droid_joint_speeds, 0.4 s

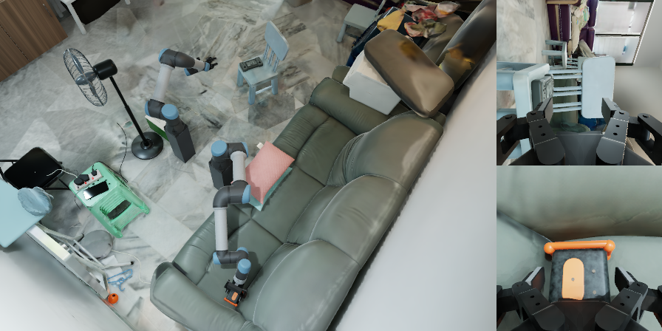R joints -317 -19 40 -143 -107 26, -672 -962 480, -57 -13 -81, -21 98 -1, 85. L joints -159 -28 79 -51 135 90, 759 501 428, 92 -40 0, 0 0 100, 59. Camera -780 -1187 2771, 34 29 -89, 64 -77 0

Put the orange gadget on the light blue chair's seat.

[0.00, 0.02, -0.02, 0.00, 0.00, 0.00, 0.00, 0.00, 0.00, 0.00, 0.00, 0.00, 0.00, 0.30]
